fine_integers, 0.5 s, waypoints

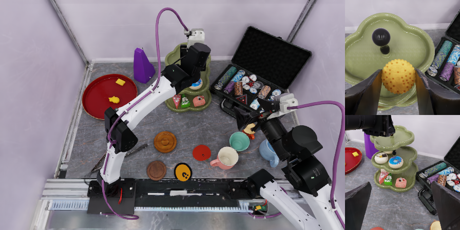R 200 -214 378, 93 37 4, 37 -93 -4, 87. L 456 -49 322, 94 -8 -32, -8 -100 4, 45. Camera -163 5 954, 49 4 -87, 2 -100 -3
19962,-21373,37805,-19565,-3365,-20276,8700,45604,-4889,32226,24909,-553,17814,4477

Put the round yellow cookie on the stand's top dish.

19957,-21368,37827,-19552,-3358,-20279,8700,47703,-5250,29664,25339,-879,17721,3158
